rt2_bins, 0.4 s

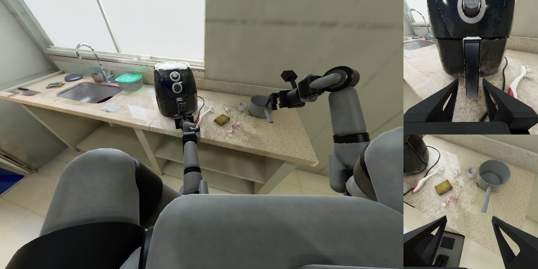R 566 -275 226, 65 12 -75, 19 -98 0, 90. L 670 182 82, 94 30 -15, 30 -95 -1, 49. Base. Camera 62 62 541, 70 0 -71, 1 -100 1

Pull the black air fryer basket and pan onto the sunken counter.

0 128 128 128 128 128 128 2 158 133 129 128 126 127 114 128 128 128
